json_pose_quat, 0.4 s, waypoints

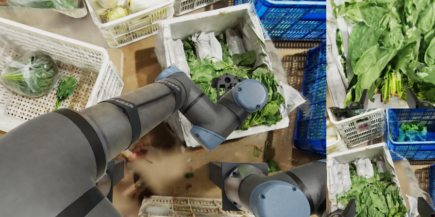R 378 -337 771, 47 -1 -88, -1 -100 1, 88. L 260 -184 340, 0 0 -100, 9 -100 0, 57. Camera 155 9 1092, 16 1 -99, 2 -100 -1
{"right": {"position": [0.378, -0.337, 0.771], "rotation": [0.004, 0.970, -0.005, 0.244], "gripper": 0.088}, "left": {"position": [0.260, -0.184, 0.340], "rotation": [0.001, 0.999, 0.044, -0.001], "gripper": 0.057}}

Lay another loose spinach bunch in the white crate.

{"left": {"position": [0.260, -0.179, 0.242], "rotation": [0.001, 0.999, 0.053, -0.001]}}
